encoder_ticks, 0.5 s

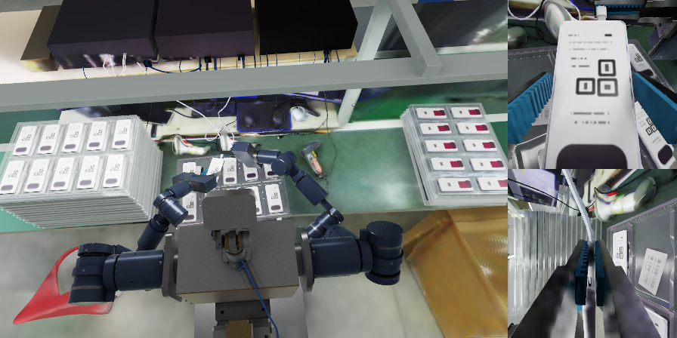R joints 136 -107 54 61 51 -44 -136, 540 62 124, 37 87 -33, 2 -37 -93, 6. L joints -92 -97 146 -128 17 82 -36, 453 114 115, 65 -49 -58, -37 -87 33, 62. Camera -197 -49 1278, 49 -1 -87, -6 -100 -2
3595,833,2664,2742,2630,1547,506,6,1003,942,3711,594,2243,2977,1643,62

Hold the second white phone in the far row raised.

3575,833,2658,2763,2614,1549,517,0,1004,939,3711,593,2246,2978,1644,46
